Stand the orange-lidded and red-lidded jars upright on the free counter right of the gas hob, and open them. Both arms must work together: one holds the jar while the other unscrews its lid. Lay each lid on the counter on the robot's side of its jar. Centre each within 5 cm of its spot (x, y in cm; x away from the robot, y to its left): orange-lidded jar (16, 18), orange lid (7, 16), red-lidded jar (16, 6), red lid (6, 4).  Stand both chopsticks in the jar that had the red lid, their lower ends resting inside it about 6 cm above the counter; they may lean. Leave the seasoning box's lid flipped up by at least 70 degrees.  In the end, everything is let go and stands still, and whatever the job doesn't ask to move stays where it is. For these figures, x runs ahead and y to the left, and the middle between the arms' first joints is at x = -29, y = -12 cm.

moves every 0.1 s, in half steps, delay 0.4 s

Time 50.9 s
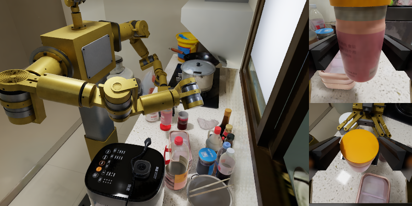C534 R514658478485571569598499522064e470596381 L514674471504518402400500496065e496656631

R500494500
R500486500 L500492500
R500476500 L500484500
R500484500 L500490500
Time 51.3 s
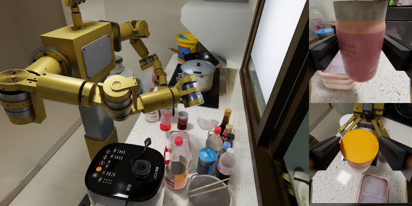C534 R514656478485571569598499522064e470595381 L514674471504518402400500496065e496656632

R500494500
R500500498
hold
hold
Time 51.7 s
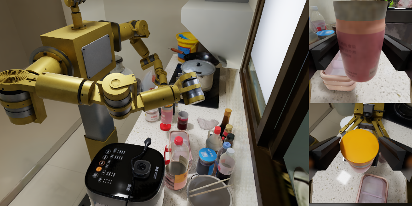C534 R514653478485571569598499522064e470594381 L515672471504517402400501496065e497655632

L508498503500498500490e495500503
L529496517498494500490e484502511
L556492536496490499490e468504523
L579496557495484503490e454504532
L595502580495480503490e442502538
L602510601497478504490e435500545
